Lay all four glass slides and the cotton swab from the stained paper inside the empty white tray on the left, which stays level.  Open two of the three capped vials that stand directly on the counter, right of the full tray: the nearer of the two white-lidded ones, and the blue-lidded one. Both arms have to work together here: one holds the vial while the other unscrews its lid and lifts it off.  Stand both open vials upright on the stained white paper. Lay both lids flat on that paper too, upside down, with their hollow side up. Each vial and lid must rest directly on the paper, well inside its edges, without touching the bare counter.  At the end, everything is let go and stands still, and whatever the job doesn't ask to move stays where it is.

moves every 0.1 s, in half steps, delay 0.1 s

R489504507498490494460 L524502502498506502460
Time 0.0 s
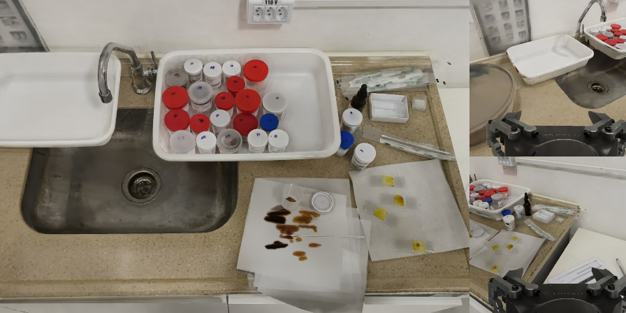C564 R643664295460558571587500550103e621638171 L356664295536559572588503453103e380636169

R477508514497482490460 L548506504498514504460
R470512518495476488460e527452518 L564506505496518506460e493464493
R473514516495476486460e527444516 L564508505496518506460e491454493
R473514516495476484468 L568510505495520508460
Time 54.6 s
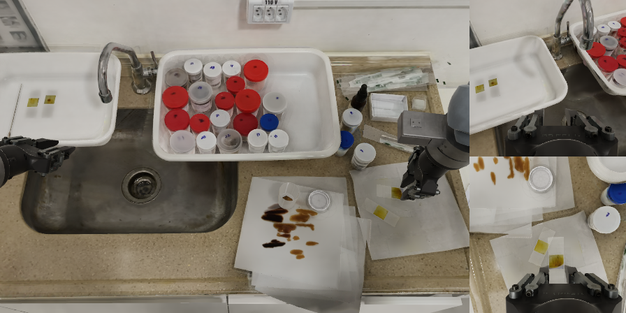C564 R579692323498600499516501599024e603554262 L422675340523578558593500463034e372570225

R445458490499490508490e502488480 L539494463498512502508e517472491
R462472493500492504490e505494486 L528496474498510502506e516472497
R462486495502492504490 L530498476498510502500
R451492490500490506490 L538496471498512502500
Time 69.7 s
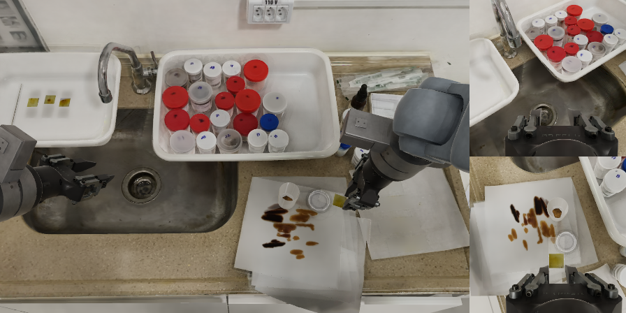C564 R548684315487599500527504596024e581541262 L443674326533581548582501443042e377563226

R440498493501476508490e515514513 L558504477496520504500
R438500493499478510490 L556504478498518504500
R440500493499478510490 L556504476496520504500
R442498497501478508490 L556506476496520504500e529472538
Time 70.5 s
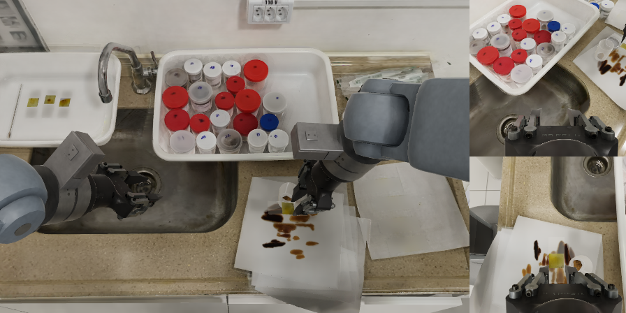C564 R524684312475597494493504600024e581545269 L466674318540585535563501423042e385556239

R440496497501476510490 L556504478496518502500
R442498499503476508490 L556504478496518502500
R442498499503478508490 L556504480498520504500
R440498497501478508490e504528528 L556504480498520504500
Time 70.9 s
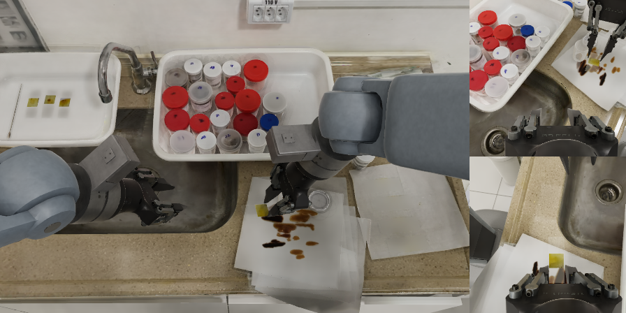C564 R512684311469595491477502597024e580548273 L477675313543586527552501415042e390553246

R466500499500486506490e514526521 L535502489498510502500
R474498502500492506490 L529502490498508500500
R478496502502492504490 L531502490498512502500
R476498500502490504490 L535502489498512502500
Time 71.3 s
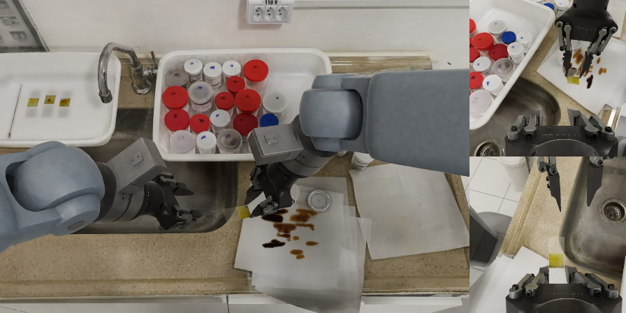C564 R504684311466593488468501595024e580552277 L485675310544587522545500410042e395551251

R486498501502492502490e507512509 L520500496498506502500
R496500502e514512505 L517502493498506502500
L516502495
L517502493500506500500
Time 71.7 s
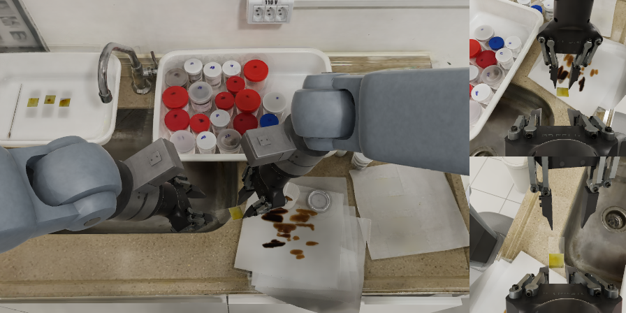C564 R501684310465593487464500593024e581554279 L490675309544588519540500408042e399550255

L512502495
L512502495498504500500
L512502495498504502500e521490510
L512502497498504502500e521490510
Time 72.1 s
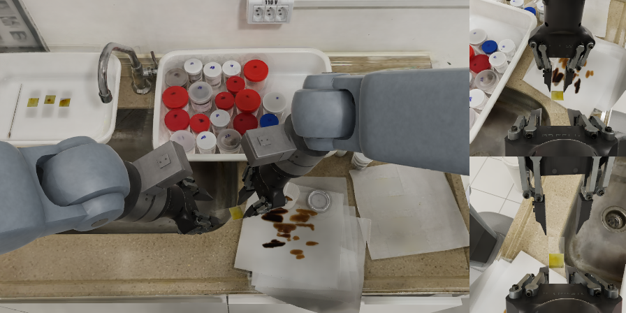C564 R502684311465593487464500593024e581554279 L492675308544588517537500407042e401550256

L512500497
Re510508501 L508500501
Re510508501
hold
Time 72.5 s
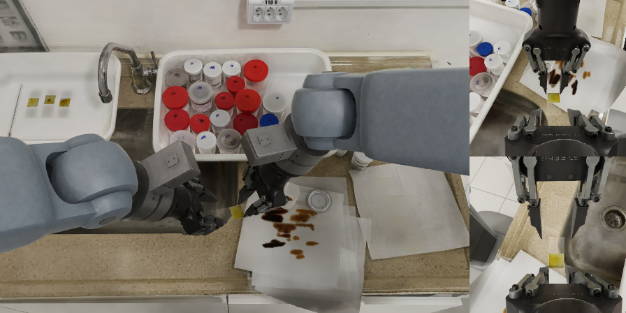C564 R502683311466593487464499593024e582554279 L494675307544588516535499406042e403548258

hold
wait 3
L508516503500502500500
L515532507
L514536505
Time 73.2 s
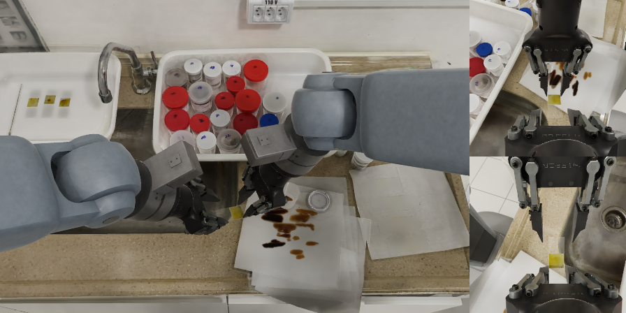C564 R502684311465593487464500593024e582555279 L495677308544588516535499406042e405549260

L512530505
L508516503500500500474
L502504500500500500474
L500498500502500500482
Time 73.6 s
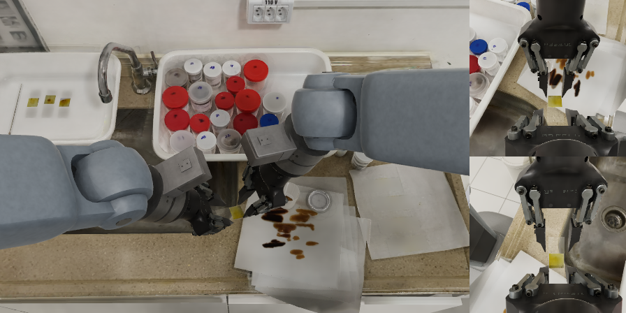C564 R502684311465593487464499593024e582555279 L497682309544588516535499406030e407551265

L500500500502500500493
L500500500500500500493
L500498500500500500493
hold
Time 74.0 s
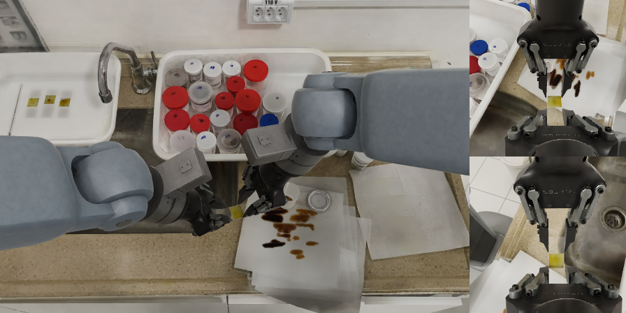C564 R502684311465593487464499593024e582555279 L497682309544588516535500406024e407551265

hold
R500500500500500500514
R500498500500502500510
R508488503500502498507 L476482500
R513478507 L452466500
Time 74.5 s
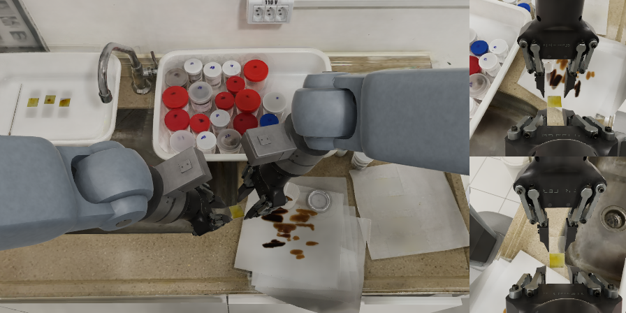C564 R502683311466593487464500593033e583555279 L496681309544588516534500406024e406551264

R515474509e519494485 L444460504
R521484512500504498520e519498487 L441464507502494500490e447502436
R525492516500508496520 L437466509502492498490e447506434
R519494516500506496514 L456476502500494498490
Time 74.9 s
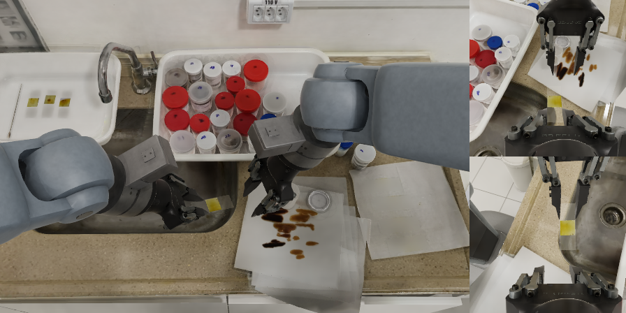C564 R505680312467593487466501594044e585554277 L485674310544588518536500407024e397550252

R523498518500506496500 L453484506500490498490
R530500520502510496500 L445488512500486498490
R542502525502512494500 L434494521502478496490
R546502528501512492500 L434500525504474496490
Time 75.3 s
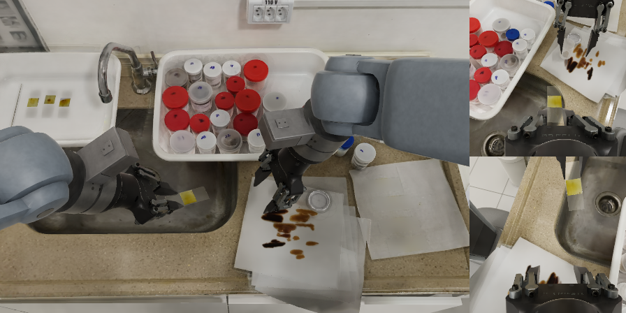C564 R512680316469595490472501596052e586553275 L473670313544587523546501411024e390552241

R529502518500508494500 L459504513502484498490e492498475
R528500522502508494500 L461506513500484496490e496498478
R538502525502510494500 L444506522502476496490
R544502530503512492500e518506495 L436508525502472496490
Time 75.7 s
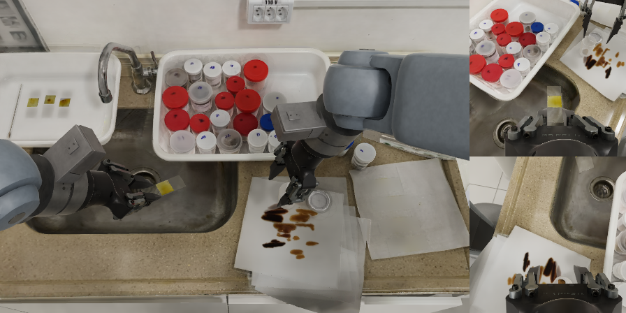C564 R518680319473596491477502597052e587553274 L464671316542586530557501418024e387553236

R546504528501514492500e516508497 L438504525504474494490
R542504527500514494500 L434506527504472494490
R544504528501512492500 L438506525504474496490
R544502528501512492500 L438506527504474496490
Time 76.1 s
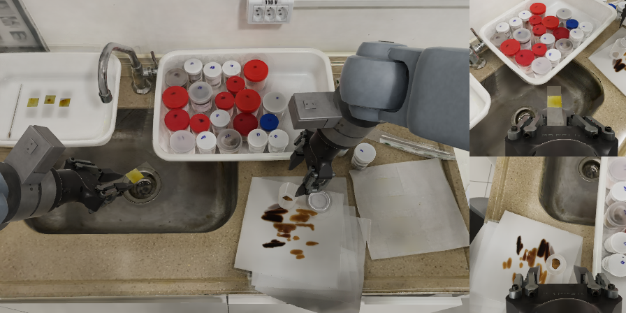C564 R527681324478597494486503599052e590553274 L451672322538583540571501430024e382557229

R546502530503512492500 L435506531502472494490
R544502528503512492500 L437506529502472494490
R544502528501512492500 L441506533504474496490
R546502530501512492500 L445508538504474496490
